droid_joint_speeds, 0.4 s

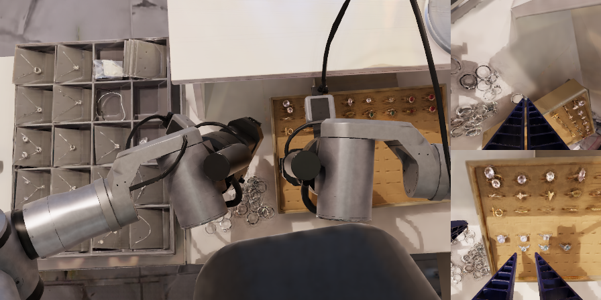R joints -47 -49 60 -124 -41 91 -7, 301 -151 72, 27 -3 -96, -9 -100 1, 28. L joints -53 31 -66 -102 37 63 -41, 355 -55 52, 32 -35 -88, 69 -55 47, 5. Camera 116 29 1113, 22 -4 -97, -16 -99 0

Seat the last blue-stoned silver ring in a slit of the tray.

[0.20, -0.22, -0.41, -0.07, -0.43, -0.26, 0.20, 0.73, 0.20, 0.24, -0.10, -0.35, -0.42, -0.29, 0.08, 0.99]
